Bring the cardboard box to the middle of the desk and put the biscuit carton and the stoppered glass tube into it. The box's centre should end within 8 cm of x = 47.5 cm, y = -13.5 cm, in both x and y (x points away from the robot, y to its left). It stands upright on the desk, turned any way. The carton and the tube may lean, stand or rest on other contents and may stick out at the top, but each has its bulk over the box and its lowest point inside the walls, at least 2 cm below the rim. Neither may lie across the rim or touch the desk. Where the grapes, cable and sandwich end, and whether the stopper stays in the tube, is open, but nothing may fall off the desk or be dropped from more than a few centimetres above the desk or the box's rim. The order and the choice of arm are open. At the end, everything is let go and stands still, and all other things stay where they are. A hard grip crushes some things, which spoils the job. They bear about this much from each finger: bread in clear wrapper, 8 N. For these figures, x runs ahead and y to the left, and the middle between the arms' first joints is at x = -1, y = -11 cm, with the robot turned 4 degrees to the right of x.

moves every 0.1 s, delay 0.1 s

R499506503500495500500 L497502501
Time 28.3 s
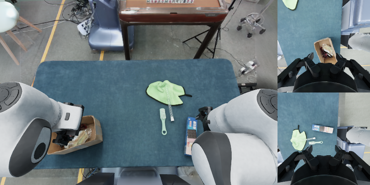C567 R557641270500600500497500400085e554558152 L433643276498600499493499400085e429557158

R498511507500491499500 L495505502500498500500
R498519512500486499493 L491509504500497500495
R498523515501483499493 L490511506500497500495
R498524516501482499491 L489511507500497500494
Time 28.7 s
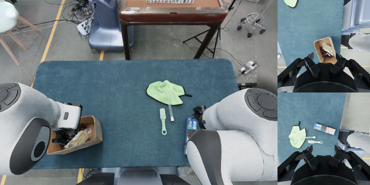C567 R556646274501600500514500401080e556556157 L430645276498600499496499400081e429557159

R497523515501481499500 L489510506500496500500
R497523515500482499492 L489510505500496500495
R498523515500482499500 L489510506501497499500
R498524515501481499493 L489510506501497499495
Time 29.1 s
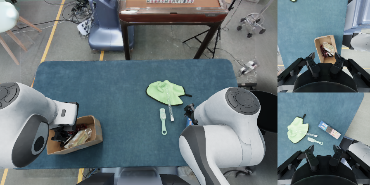C567 R554656280502600501541500409071e558553166 L426649279498600499502499400075e430555163

R497523516501482499500 L489511506500496500500
R497524515501482499493 L489511505500496500495
R497524516501481499500 L490511506500497500500
R497523516501482499492 L489510506500497500494
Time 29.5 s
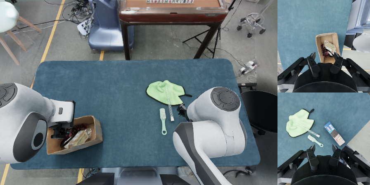C567 R553666286503600503565500424063e558550177 L421653281499600500507500400069e430554167

R498523515501482499495 L489510506500497500500
R497523516501481499493 L489510506500496500495
R497523515501482500500 L488510506500496500500
R497523516501482500493 L489510506500497500495
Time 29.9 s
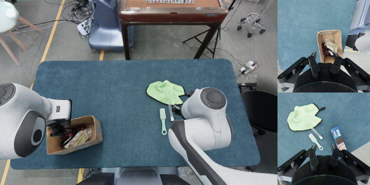C567 R552676292503600506584500445054e558549189 L417658283499600499513500401062e430552172

R497523516501482500495 L489510506500497500500
R496524516501482500493 L489510506500496500493
R496524515501482500500 L489510506501496500500
R497523515501481500493 L489511506500497500495
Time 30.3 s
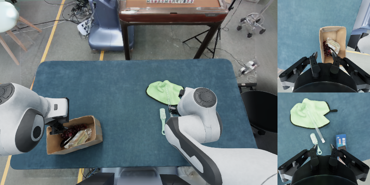C567 R550684297503600507595500468047e556550201 L413661284499600499517499401057e430551176

R497521514501483500500 L489510505500497500500
R498514510501490500500 L493506504
R498511508501492500500 L494504504500498500500
R498510507501491500500 L495504503
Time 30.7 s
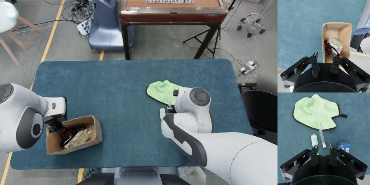C567 R549693302501600509600500492039e553553212 L409665286500600500522500402052e429550181

R498512508501491501500 L494506503500498500500
R498511507500493501500 L495505503
R499506505500496500500 L497503502
R499505504500496500494 L497502502500499500495
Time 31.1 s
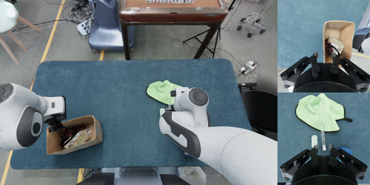C567 R548697305499599510600500503039e552554217 L407667287500600500524500403052e429550183

R499506504500495500494 L496503502500499500495
R500508505501495500500 L496503502
R499508506501495500500 L497504502500499500500
R499506503500497500500 L497503502
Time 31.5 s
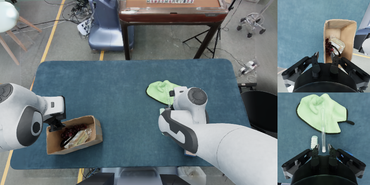C567 R548699306499599511599500510033e551555219 L406668288500600500525500403047e429550184

R499503502 L498501502
hold
hold
hold
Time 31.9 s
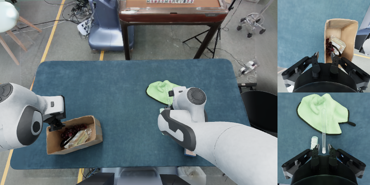C567 R548700307499599511599500512033e551556221 L406668288500600500525500403047e428550186

hold
R501506502 L500508499
R502511504 L500514498
R502516505 L499521499
R500517505 L499521500
R500515503 L499518500
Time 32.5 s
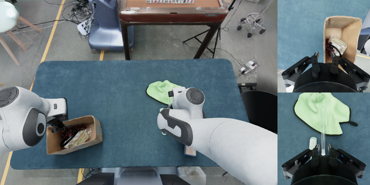C567 R549705308499599510599500512033e550558226 L406674287500600499525499403047e428549189

R500513503 L500516500
R500511501 L500514501
R499511501 L500515501
R500509501 L500512501
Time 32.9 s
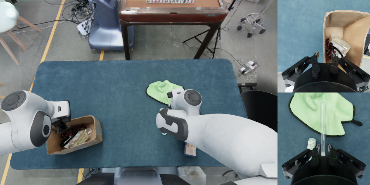C567 R548710309499599510599500512033e549561230 L406681287500600499525499403047e427549194

R501508501 L500510501
R500504501501500500467 L501504501501501499460
R499501501501500500467 L501502501501501499460
R499500500500501500470 L501500500501500500460
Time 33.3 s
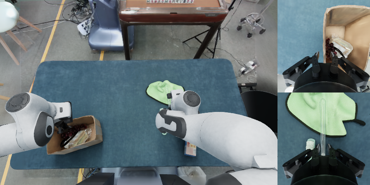C567 R549712309499599511599500512025e549562233 L406684287500600500524500403039e427549197

R500500500500501500479 L500500500500500500465
R500500500500500500481 L500500500500500500474
R500500500500500500481 L500500500500500500482
R500500500500500500481 L500500500500500500491
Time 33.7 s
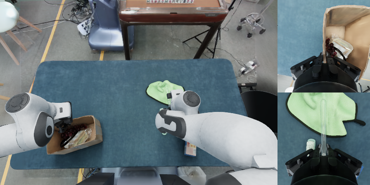C567 R548712309499599511599500512019e549563233 L406684287500600500524500403009e427549197

L501500500500499500493
R500495500 L501494500500499500493
R500489500 L500487500500500500493
R500481499 L500477500
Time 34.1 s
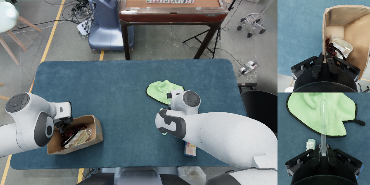C567 R548712309499599511599500512019e549562233 L406684287500600500525500403007e427549197

R500476498 L499472500
R501476498 L499472499
R501477499 L499473499
R501482499 L499478499
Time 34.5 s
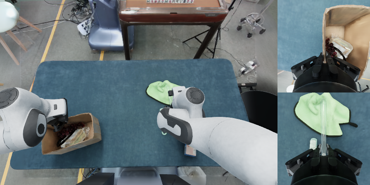C567 R548702309498599511599500512019e550558225 L406672288500600500525500403007e428550188

R500485499 L499482500
R500493498 L500492500
R501497499 L500497500
hold
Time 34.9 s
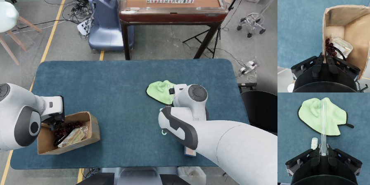C567 R548697309498599511599500512019e551556220 L406667287501600500525500403007e428550184

hold
hold
hold
R500494500498502500490 L511499504500496500493
R500489500497504500490 L524499508500493500493
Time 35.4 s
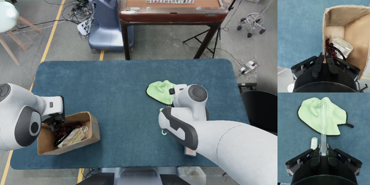C567 R548697309499599510599500511019e551556220 L406667288500600500526500403007e429550184

R499484500495505500490 L535500512500492500493
R499484499495506500490 L535501512500491500493
R499485498495506500490 L533501512500491500493
R500491499497503500490 L519500507500495500493
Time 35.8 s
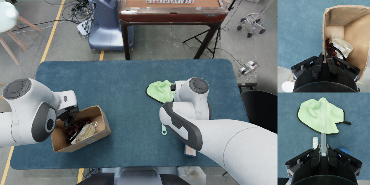C567 R548691309499600504600501503019e552554217 L419667292500600500538500407007e430550186

R499491499497502500490 L520500508500495500493
R499489499496504500490 L525500509500491499493
R499484500495506500490 L537500512500491499493
R500488500497503500490 L524500508500495500493
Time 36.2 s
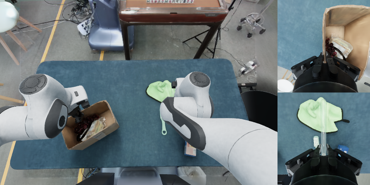C567 R548687309499600499600501497019e552554215 L430667295500600500548500412007e431549189

R500491499497503500490 L518500508500494500493
R499490498496505500490 L523500509500491500493
R498484500495505500490 L537500513500491500493
R499488501497503501490 L525501508500495499493
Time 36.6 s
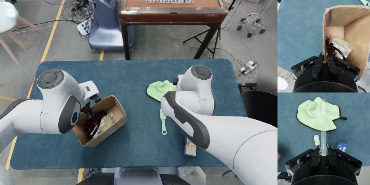C567 R548682309499600494600501490019e553553214 L441667299499600500557501418007e433549193

R499491499496503501490 L518501508500494499493
R499490498495505501490 L523500509500491499493
R498484500495506500490 L538500513500491500493
R498489501497503500490 L526500508500495500493
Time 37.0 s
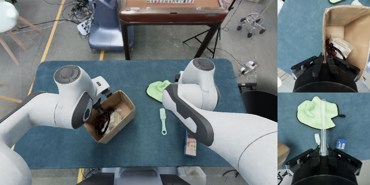C567 R548677308498599488599500484019e553553213 L452667303500600500566500425007e434550197

R499491498497503501490 L517501507499495500493
R499488498496505502490 L521500509500492500493
R499483500495506502490 L536501513500491500493
R498479500494506502490 L534508511500492500493
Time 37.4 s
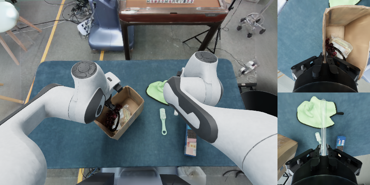C567 R547674308496599484598500479019e553553213 L460667306500600500572500431007e435550202

R497479499493507503490 L524515510500493500493
R497478500493508503490 L511523506500496500493
R499482501494507502490 L505524503
R498487501496505502490 L499519501
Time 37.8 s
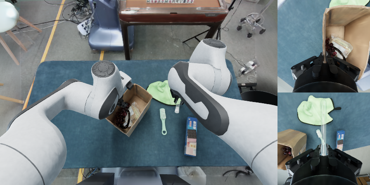C567 R547664308491597476595501468019e554553213 L471672309500600500578500438007e437552211

R497489500496505502490 L499514502
R498488500496505502490 L500512501
R498489501496503502490 L500512500
R498492501497503501490 L500510500
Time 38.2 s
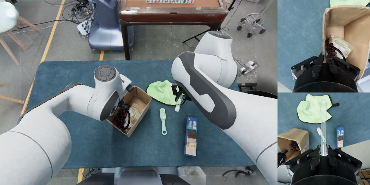C567 R546658308487595471592501460019e554553214 L471680309500600500578500438007e437553216

R499496500498502501490 L500505501
R499495500498502501490 L500504501
R499493500498502502490 L500505501
R498492501498503502490 L500507501
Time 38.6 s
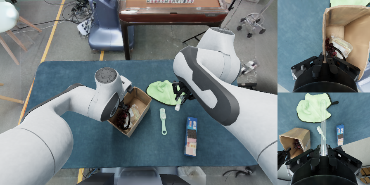C567 R546656308485594468590500457019e554554215 L471682309500600500578500438007e437553218

R498494501498502501490 L500506501
R499498500 L500503501
hold
hold
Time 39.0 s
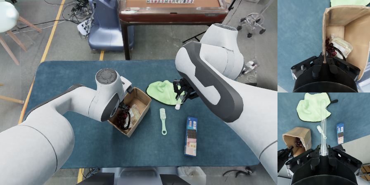C567 R546653308483593467589500455019e554554216 L471684309500600500578500438007e437554219

hold
hold
hold
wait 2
L500500500500500500527
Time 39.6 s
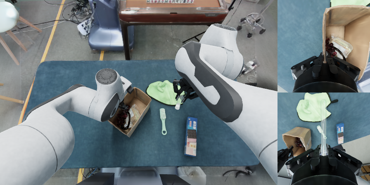C567 R546654308483593467589500455019e554554216 L471684309500600500578500438007e437554219

L500500500500500500527
L500500500500500500525
L500500499500500500518
L500487499500500500509
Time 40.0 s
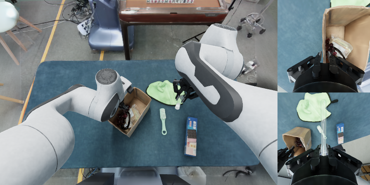C567 R546654308483593467589500455019e554554216 L471684309500600500578500438029e437554218

L500473499
R489498498499501501490 L494463497
R479497496 L490464495
R479497496 L489476496
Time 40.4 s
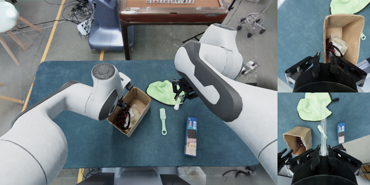C567 R545653308482592466589500455019e554554216 L471675309500600501578501438034e437552213

R476496494500502500490 L483484494499500500513
R472495492499503501490 L476487492499500500513
R465495491499503501490 L469486490500500499510
R465495492499502500490 L469486490500500499513
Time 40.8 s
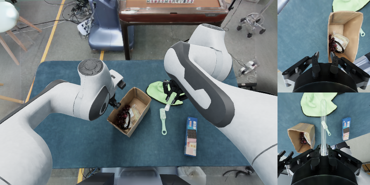C567 R532651305480592465588501452019e552553214 L461666307499600500579501438046e435550204

R467495492499502500490 L470489489499501500511
R468495492499503500490 L470490490499501500507
R480497494 L481493493
R481497495499501501490 L481492492500500499510
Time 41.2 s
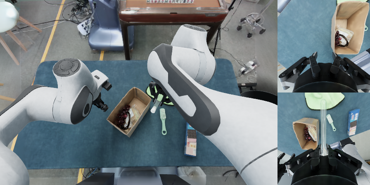C567 R519650302479591464587500450019e550553213 L450662304499600500578500438058e434549197

R475496494499502501490 L477491491500500500511
R464494491499503501490 L466488490500500500510
R476496495 L478492492
R481497496499502500490 L483494493500501500511
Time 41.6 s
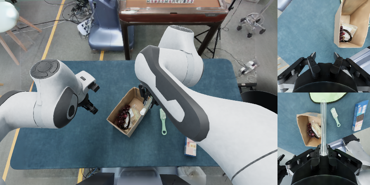C567 R506648299477590463585500448019e549553213 L438657301500600500579500438068e433549190

R477497495 L477492492500501500510
R463496492499502501490 L465488489500500500510
R477498495 L478491492
R482501497499502501490 L490496495499500500506
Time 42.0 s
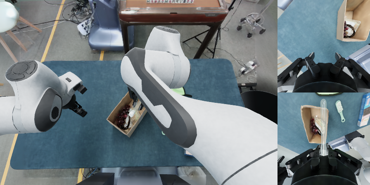C567 R495646297475589462584500446019e547553213 L428654298500600501579501438079e432550185

R477502495 L490497496499500500506
R462503492499502500490 L480493495
R476502496 L486494496
R483507498499502501490 L498497497
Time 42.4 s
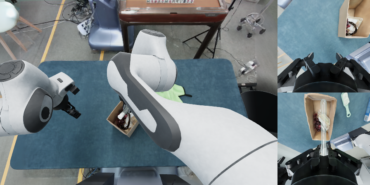C567 R485647294474588461583500444019e545554213 L423653296500600500579500439085e432550184

R480513498 L503500499
R477513496499501500490
R487521500
R500527505
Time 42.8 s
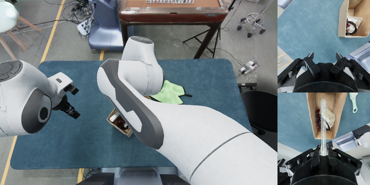C567 R476652293473588460582499443019e542555217 L422652296500600500579500438085e432550183

R502523504
R500524502
R501524503
R503525503
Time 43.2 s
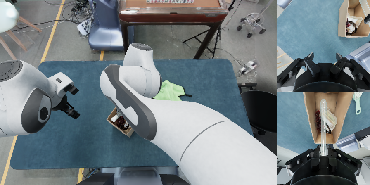C567 R476662294473587460582499443019e540557221 L422652296500600500579500438085e432550183

R502528504
R502521504
R502522503
R502521502
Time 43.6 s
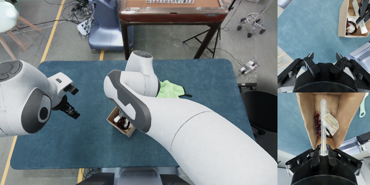C567 R477671296473587460582499442019e539559225 L422652296500600500579500438085e432550183

R501515502
R501511502
R501509501
R501509501
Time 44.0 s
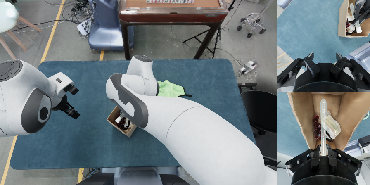C567 R478679296472587460582499442019e538561228 L422652296500600500579500438085e432550183

R500505501
R500504501
R500505501
R501508501
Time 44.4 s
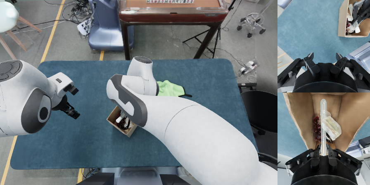C567 R478681297472587460582499442019e537562229 L422652296500600500579500438085e432550183

R501508501
R500504501
hold
hold
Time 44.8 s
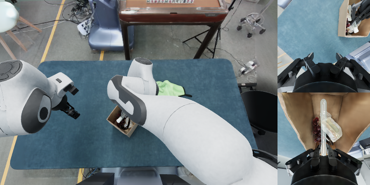C567 R478683297472587460582499442019e537563230 L422652296500600500579500438085e432550183

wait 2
R501499499500501500517
R501499499500501500517
R500499500500500500517
R500499500501500500509
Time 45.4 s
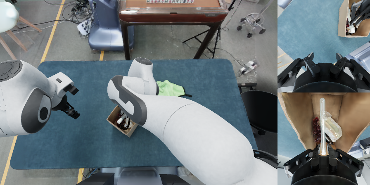C567 R478683297472587460581500442031e537563230 L422652296500600500579500438085e432550183

R500486500
R501473499
R508459496500499499500
R516457494501498498500
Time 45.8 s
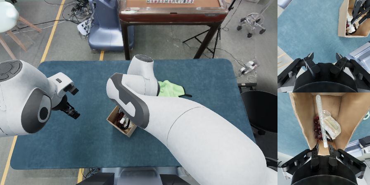C567 R478676297472588461581501442035e539560226 L422652296500600500579500438085e432550183

R531465490503496497507
R541472485505495497507
R541483484505496497510
R535488487504496497505
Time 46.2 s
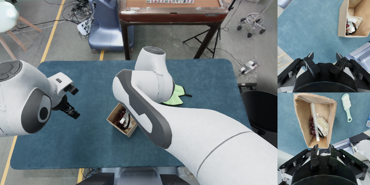C567 R491661293477591464585501447043e545554214 L422652296500600500579500438085e432550183

R529492489503496497500
R530500489504496498505
R533507488505496498505
R531512488505496498505
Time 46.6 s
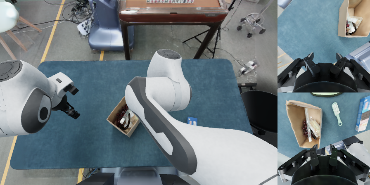C567 R504659288482593469588501452050e550551204 L422652296500600500579500438085e432550183

R528515490504496498505
R528516491504497498500
R530519490504497498500
R519512493503498499500
